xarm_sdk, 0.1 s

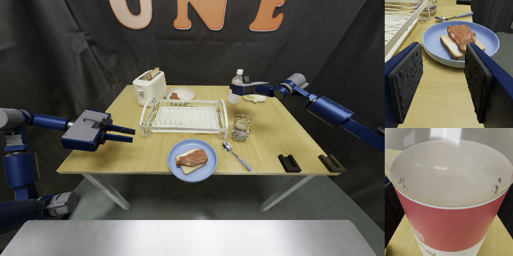R 842 -261 164, 91 25 -34, 27 -96 0, 58. L 459 231 146, 8 -94 -34, -100 -9 1, 32. Base. Head 0 44. Camera 118 -1 512, 72 -1 -69, 0 -100 1
right.set_servo_cartesian([842.0, -261.2, 164.1, 179.6, -69.9, 15.8])
right.set_gripper_position(575)
left.set_servo_cartesian([458.7, 231.4, 146.3, 178.1, -70.0, -83.0])
left.set_gripper_position(321)
base.move(0.0, 0.0, 0.0)
head.move(0.0, 43.9)

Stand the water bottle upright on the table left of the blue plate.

right.set_servo_cartesian([840.9, -261.1, 172.6, 179.6, -69.8, 15.7])
right.set_gripper_position(474)
left.set_servo_cartesian([458.7, 231.5, 146.2, 177.7, -69.9, -82.6])
left.set_gripper_position(317)
head.move(0.0, 43.8)
